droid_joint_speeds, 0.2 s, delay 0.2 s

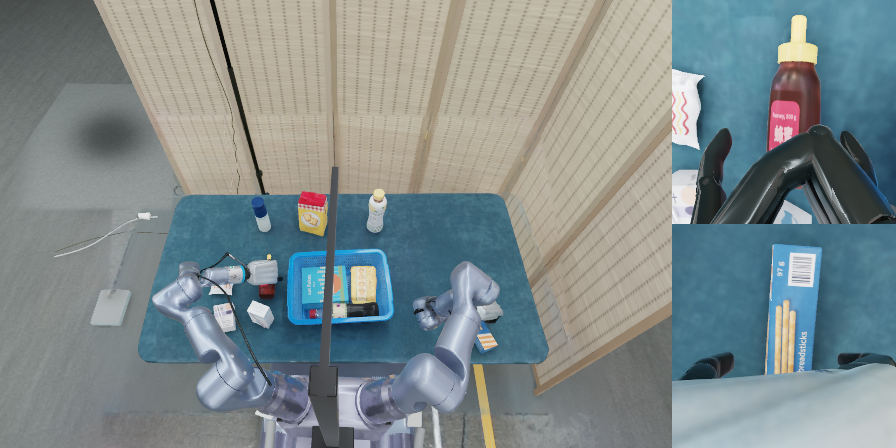R joints 63 -79 -3 -98 44 85 -17, 315 -459 80, 24 7 -97, 41 -91 3, 87, tips -17 77 135, -25 149 142, -29 79 91, -40 82 72, -55 80 61. L joints -53 -79 16 -43 125 66 -1, 439 269 68, 17 19 -97, 11 -98 -17, 93, tips 21 72 137, 33 153 138, 32 78 86, 43 81 68, 57 78 58. Camera -175 -21 1325, 56 3 -83, 3 -100 -1

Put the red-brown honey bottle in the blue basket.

[-0.03, 0.03, 0.06, 0.08, 0.14, -0.05, -0.06, 0.19, 0.000, 0.000, 0.000, 0.000, 0.000, 0.000, 0.000, 0.000, 0.000, 0.000, 0.000, 0.000, 0.000, 0.000, 0.000, 0.00, 0.00, 0.00, 0.00, 0.00, 0.00, 0.00, 0.11, 0.000, 0.000, 0.000, 0.000, 0.000, 0.000, 0.000, 0.000, 0.000, 0.000, 0.000, 0.000, 0.000, 0.000, 0.000]
